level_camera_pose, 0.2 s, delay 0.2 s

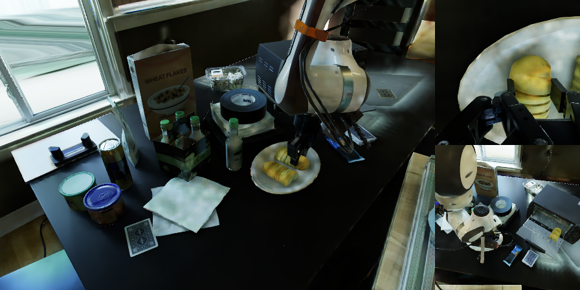R 214 511 613, -7 100 5, -70 -1 -72, 44. Camera 545, -3 59 80, 100 4 0
R554628403493600505430499428044

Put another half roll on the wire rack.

R559614415494600506426500433004
